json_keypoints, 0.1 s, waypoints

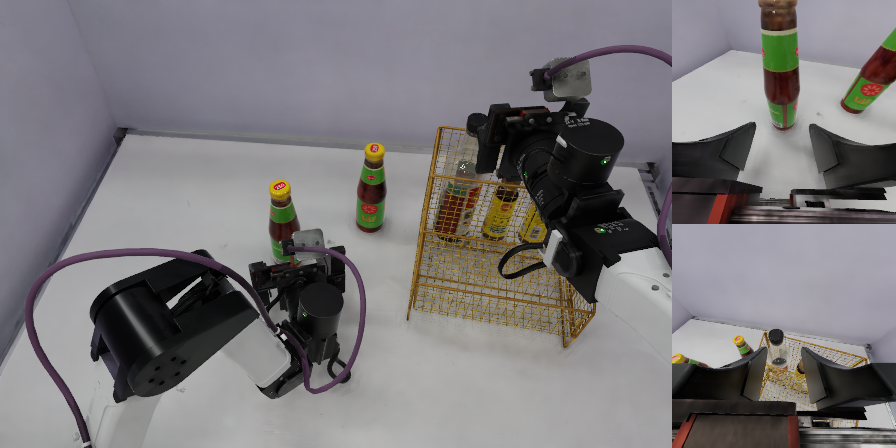R 462 -172 313, 98 21 -5, 21 -98 0, 54. L 397 124 60, 93 36 -6, 35 -93 -2, 83. Camera -107 -1 777, 64 7 -77, 10 -100 0
{"right": {"points": [344.2, -197.0, 318.8, 454.0, -136.3, 313.0, 469.1, -208.4, 313.3]}, "left": {"points": [285.3, 81.3, 67.1, 415.6, 75.6, 58.9, 378.9, 172.2, 61.0]}}

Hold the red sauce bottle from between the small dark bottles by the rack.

{"right": {"points": [344.4, -198.1, 317.3, 453.5, -136.0, 312.9, 469.5, -208.8, 313.2]}, "left": {"points": [311.2, 92.8, 60.5, 441.6, 86.8, 51.5, 404.6, 184.1, 53.3]}}
